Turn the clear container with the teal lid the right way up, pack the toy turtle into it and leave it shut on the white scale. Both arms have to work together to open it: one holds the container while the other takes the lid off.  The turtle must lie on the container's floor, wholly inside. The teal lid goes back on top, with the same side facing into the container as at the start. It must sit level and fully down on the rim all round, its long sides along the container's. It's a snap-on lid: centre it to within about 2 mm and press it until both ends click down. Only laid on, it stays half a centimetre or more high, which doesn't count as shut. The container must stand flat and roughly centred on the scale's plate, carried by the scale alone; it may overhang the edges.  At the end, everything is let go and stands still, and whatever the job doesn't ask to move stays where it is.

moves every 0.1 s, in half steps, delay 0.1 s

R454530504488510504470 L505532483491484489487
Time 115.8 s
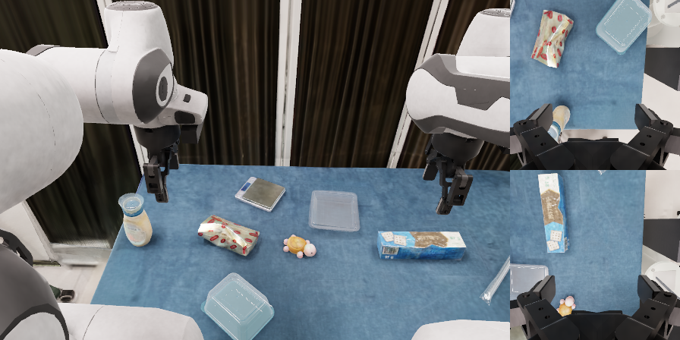C541 R584632380500600500493500400085e576547263 L458630387499600502494502400085e451547268

R408558507478520510470 L509562467482468478487
R367586510467530514474 L512592452475456469491
R349604514460534514484 L510608443471450464500
R344610520458536515493 L510614443473446463500
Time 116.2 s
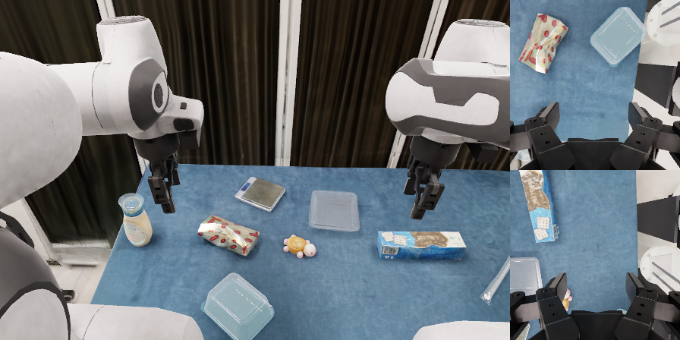C541 R575636380496600494486494401062e576545266 L460636384507600496505496400072e451546269

R346608526458536515500 L513612446473444463500
R346608529458536515500 L513612449474444464500
R346608529457538517500 L514610450474444464500
R345608530457538517500 L514610450474442464500
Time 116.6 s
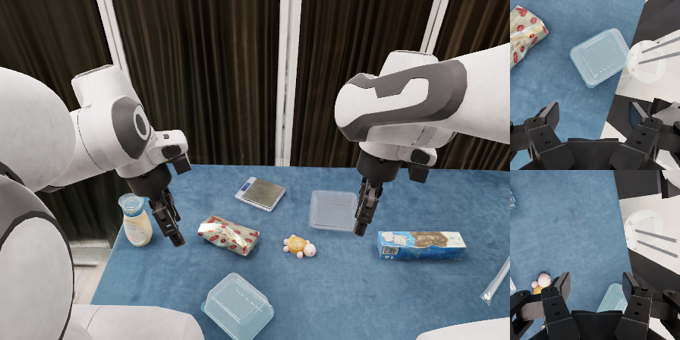C541 R549653381484596475470471409055e575540289 L462653374531594485530475408073e450544275

R343608531457538517500 L513610449472442466500
R342610530458538515500 L513610449472444466500
R342610530458536515500 L511610450472444466500
R355602527462534513500 L509602454475450469500
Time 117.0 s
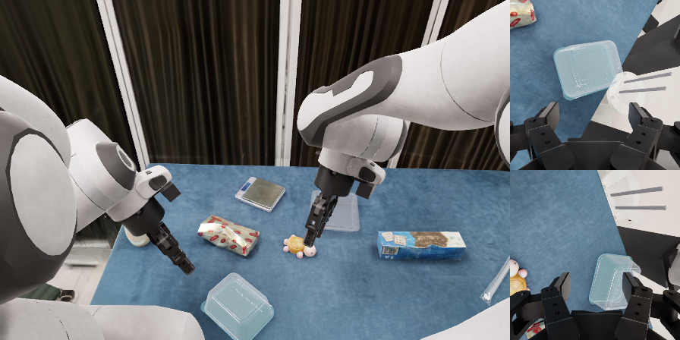C541 R527667383470587461458452423055e572541313 L465668367552584483548455424073e448541285

R366594525464530513500 L505596458477456472500
R391578524470526511500 L502580465482466478500
R409564521476522509500 L501566473486474483500
R437546520484516505500 L499548483492482491500
